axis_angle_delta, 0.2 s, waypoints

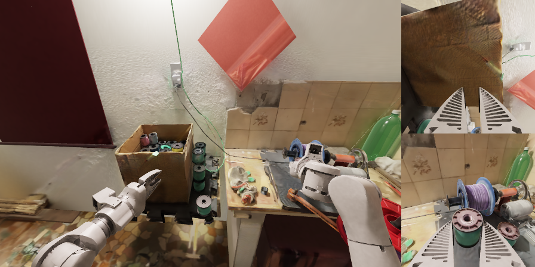R 440 -406 171, 76 -43 -48, -48 -88 2, 63. L 366 198 182, 93 -31 -18, 14 -14 98, 31. Base. Camera -118 27 613, 89 0 -45, 0 -100 0

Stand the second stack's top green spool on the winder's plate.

right position: -0.2 -2.1 -0.9; rotation: 0.15 -0.06 -0.99 3.2; gripper: 5.7
left rotation: -0.12 0.79 -0.61 0.1; gripper: 3.2
base: 0.0 0.0 0.0
